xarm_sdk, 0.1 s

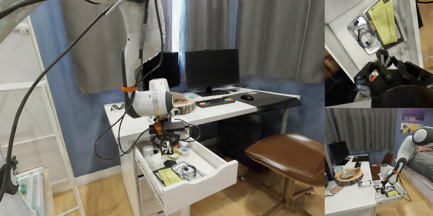R 542 174 -73, 6 -4 -100, -82 57 -7, 47. Camera 131 -373 343, 57 78 -28, 80 -60 -6
arm.set_servo_cartesian([542.1, 174.5, -73.0, -175.9, 0.3, -125.1])
arm.set_gripper_position(452)

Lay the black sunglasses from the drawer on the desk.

arm.set_servo_cartesian([518.4, 170.4, 16.4, -176.1, -0.4, -125.2])
arm.set_gripper_position(69)
